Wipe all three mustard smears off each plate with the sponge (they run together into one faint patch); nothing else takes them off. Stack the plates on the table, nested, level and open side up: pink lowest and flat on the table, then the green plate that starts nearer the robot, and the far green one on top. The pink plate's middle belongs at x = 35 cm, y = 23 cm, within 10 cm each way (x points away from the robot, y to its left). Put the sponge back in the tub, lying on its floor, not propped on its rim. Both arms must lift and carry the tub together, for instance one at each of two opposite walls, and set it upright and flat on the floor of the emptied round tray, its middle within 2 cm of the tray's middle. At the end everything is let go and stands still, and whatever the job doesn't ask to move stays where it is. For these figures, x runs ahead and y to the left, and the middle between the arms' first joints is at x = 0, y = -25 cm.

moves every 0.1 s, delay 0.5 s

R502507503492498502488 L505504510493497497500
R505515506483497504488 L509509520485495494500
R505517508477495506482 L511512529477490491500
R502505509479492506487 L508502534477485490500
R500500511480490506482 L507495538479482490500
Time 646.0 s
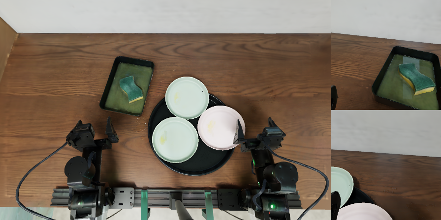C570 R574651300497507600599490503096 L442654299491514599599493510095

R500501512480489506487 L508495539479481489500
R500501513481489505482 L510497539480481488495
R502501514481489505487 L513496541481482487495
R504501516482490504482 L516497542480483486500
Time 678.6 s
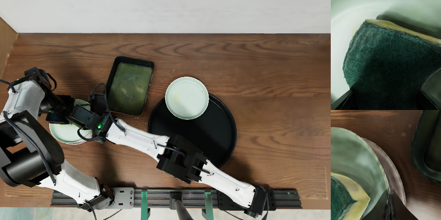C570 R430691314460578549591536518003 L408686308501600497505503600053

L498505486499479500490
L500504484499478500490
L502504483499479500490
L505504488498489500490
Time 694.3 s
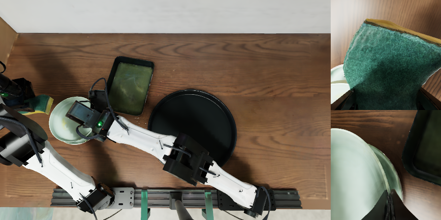C570 R433681314461577550592534519003 L379667315502600497479503598053

R504527498497500498497 L559485494505493503490
R507527497497500497497 L559488492504491503490
R508524497497500496497 L549505493503491501490
R508521496497500496497 L540519495503492501490
R508517497497499497497 L525530498502494500490
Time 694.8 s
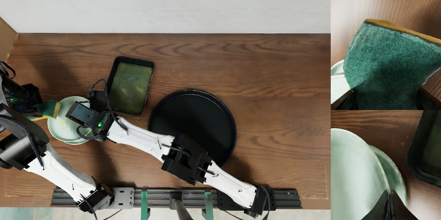C570 R431684315459575551591537519003 L389671311505600493475508597053

R508515497497499497497 L515533499501496500490
R508514497497499497497 L507530501502497500490
R507512497497499497497 L505529501
R505508498498500498497 L505526501
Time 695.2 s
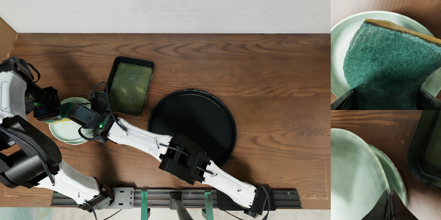C570 R431687316459575551591537519003 L406673308502600496469505595053

R503504499 L505524501
R503503500 L504516498499497498490
R502501501 L502509496499493499490
L504507492499486499490
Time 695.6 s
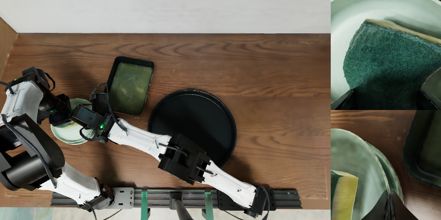C570 R432689315460576550591536518003 L409684307501600498465503594053

L506506487499479499490
L509506486499479498490
L511506487498481498490
L510506493498491498490
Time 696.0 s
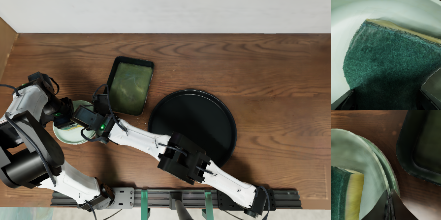C570 R432690314460577550592535518003 L409688307501600498463503593053

L510506499498500498490
L506506505498510498490
L504505510499519498490
L500505512499521498490
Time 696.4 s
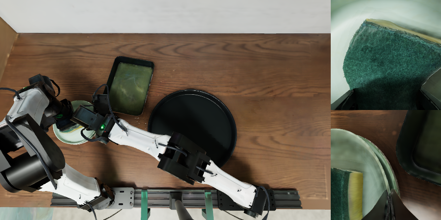C570 R432690314460577550592535518003 L410688304501600499447501585053

L497505512499521498490
L497505507499512498490
L498505501500503499490
L500505495500492499490
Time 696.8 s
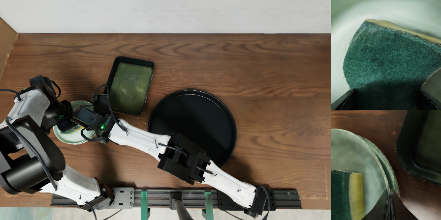C570 R432691314460577550592536518003 L411688305501600498448502586053

L504505490499484499490
L506505488499481498490
L508505487499481498490
L507504494499492498490
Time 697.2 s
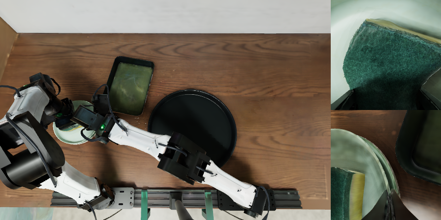C570 R432691314460577550592536518003 L410688306501600498459503591053

L505504499499501498490
L503504503499507498490
L502504505499510498490
L501504504499509498490
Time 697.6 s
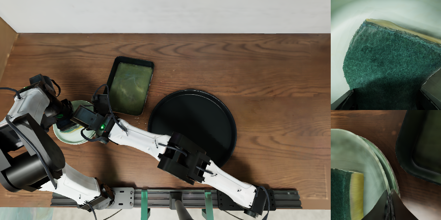C570 R432691314460577550592536518003 L411688304501600498447502585053

L501504504499507498490
L501504504499505498490
L501504504499504498490
L501504504499504498490
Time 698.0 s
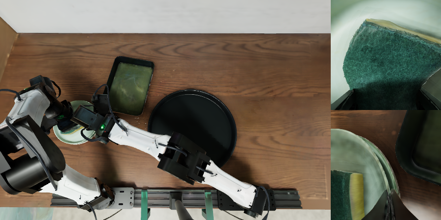C570 R432691314460577550592536518003 L411688304501600499447502585053

L501504504500503499490
L501503503
L502503501
L502503501
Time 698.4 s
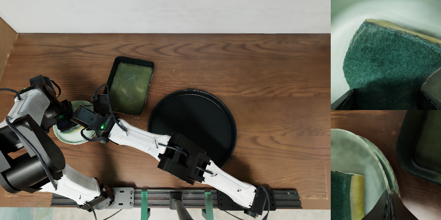C570 R432691314460577550592536518003 L411688304501600498450502587053

L502503501
L501502500
L501502500
L501503500
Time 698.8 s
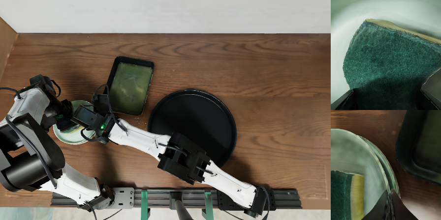C570 R432691314460577550592536518003 L411689305501600497452503587053

L501502500
L501502500
L501502500
L501502500
R499498501500499501514 L501502500
R497497501501499501506 L501502500
R496494501501499502506 L502503500
R497492502502500502500 L501503500
R496486503502500503508 L501504500
R497480503503500504506 L501505500499500501490
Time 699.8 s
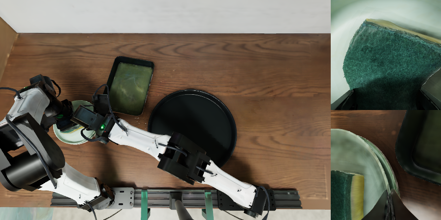C570 R432690314460577549592536518006 L410689305501600497452503588053

R499472502503500503509 L501506500
R501465502503501503507 L502506500
R504456501503501503508 L501506500
R505447501504501504505 L500506499
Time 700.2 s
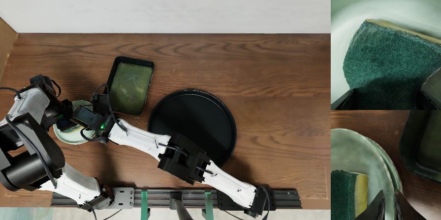C570 R431690314459577549591537518014 L411689305502600498453503588053

R513437505504501504500 L498503498499498502490
R520435509504502505500 L498497498499498502490
R539453516502505501500 L498493498499498502490
R554473524499507497500 L498490499499498502490
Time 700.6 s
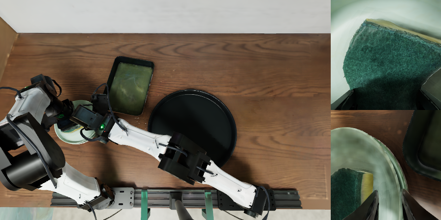C570 R432689313459578548591537518024 L412689305503600498454503589053

R564492529497510494500 L496484501500498503490
R566501529496511493500 L496479503500498503490
R565503526496510493500 L495465505501498503490
R564501525496510494500 L494452507503498504490
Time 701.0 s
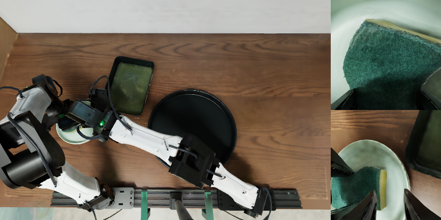C570 R437672314458576549590539517026 L412690306503600498454504589053

R564499525496511495505 L499442514505503505490
R565498526496511494505 L505435519507508506490
R565499525496510494500 L513446526509516506490
R564500525496510494500 L519461528509522506490
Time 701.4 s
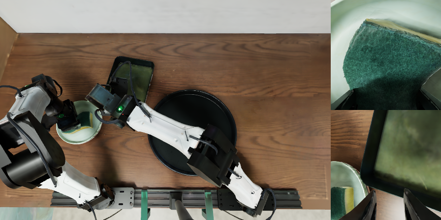C570 R459673323472582549595530504026 L412687304505600493454508589053

R555500520496508495500 L526476528507528505490
R545499517497506496500 L530482529506532505490
R526497508499503498500 L530486530505535504490
R512495503 L529489530504536504490
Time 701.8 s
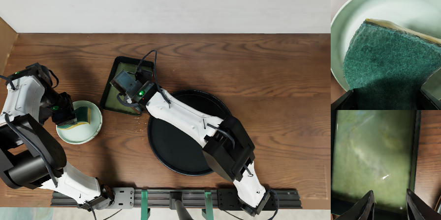C570 R481675332486587547597522489031 L415674308504600493461508592053

R504494499 L528490530504536504490
R503494498 L529489531505537504490
R503494499 L529488531506537504490
R503494499 L529489531505537504490
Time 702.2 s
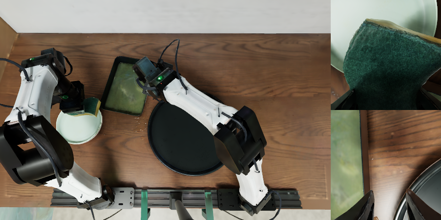C570 R496676339496590543596515478031 L426671317501600496493504600053

R502494500 L529489532505537504490
R501496500 L530489532505537504490
L531488532505538503490
L532488532505538503490
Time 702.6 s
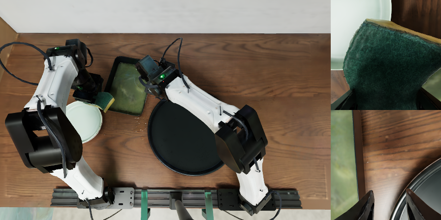C570 R497677339496590543596514478031 L438672326500600497531503595053

L531489531505536503490
L531490530505535503490
L522499523504527502490
L515507518504520502490
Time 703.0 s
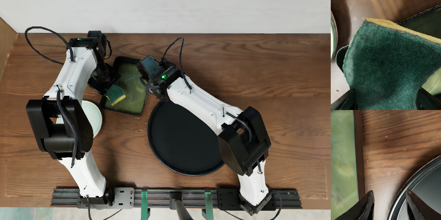C570 R497675338495590543597515479031 L449673337498600500565501576053

L505503511504512502490
L501495508504506502490
L499489504504503501490
L499488504504501501490
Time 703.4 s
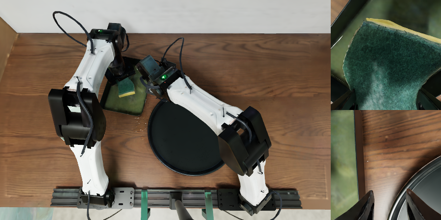C570 R497675338495590543597515479031 L460675346499600502588500548053

L499488504504501501490
L499488504504500501490
L499488503504500501490
L499489503504500501490
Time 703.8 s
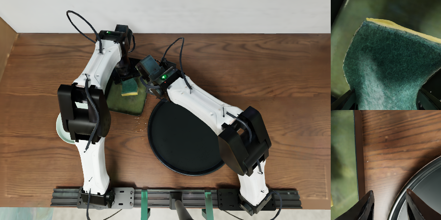C570 R497675338495590543597515479031 L462679347499600502592500540053

L500489502503500501490
L500489501
L500490501
L500493501
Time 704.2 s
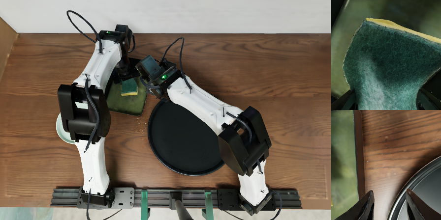C570 R497675338495590543597515479031 L461679348498600503592501539053

L500496500
hold
hold
hold
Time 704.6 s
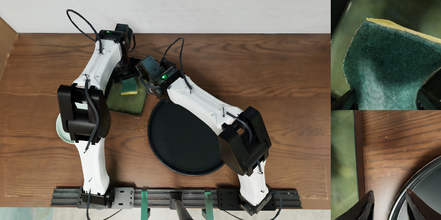C570 R497675338495590543597515479031 L461677348497600505592501539053

L500511501
L500523501
L500534499
L499541492496500500490
L499540492496500500490
L499540491495500500490
